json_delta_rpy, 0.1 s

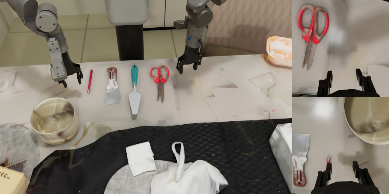R 337 -219 106, 13 7 -99, 21 -98 -4, 46. L 299 218 107, -9 0 -100, -28 96 2, 53. Camera 965 24 771, -63 3 -78, 6 100 -1

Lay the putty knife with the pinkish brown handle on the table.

{"done": true}
